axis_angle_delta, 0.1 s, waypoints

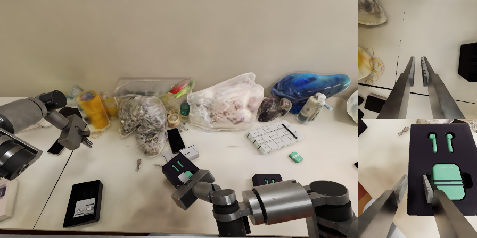R 355 6 130, 43 39 -82, 68 -73 1, 24. L 556 461 125, 4 -26 -96, -99 -17 0, 10. Base. Camera 81 -3 829, 68 2 -74, 1 -100 -2

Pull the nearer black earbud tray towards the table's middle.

right position: -5.4 3.6 -0.7; rotation: 0.07 -0.04 1.00 21.3; gripper: 0.0
left position: 0.0 0.0 0.0; rotation: 0.03 0.48 0.88 0.8; gripper: 0.9
base: 0.0 0.0 0.1
